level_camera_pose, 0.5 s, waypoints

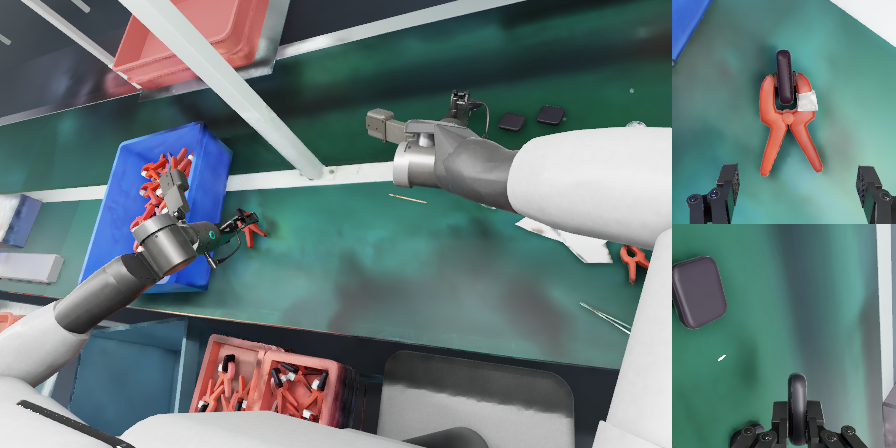R -56 634 478, 17 62 77, 27 -78 57, 11. L -539 636 332, -21 87 45, 91 0 42, 72. Camera 710, -40 83 39, 90 44 0
R486659370517562577527422557011 L365659333479587545591500542072

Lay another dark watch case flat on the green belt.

R486667370517562577527422557000 L365667333475586544587500549065
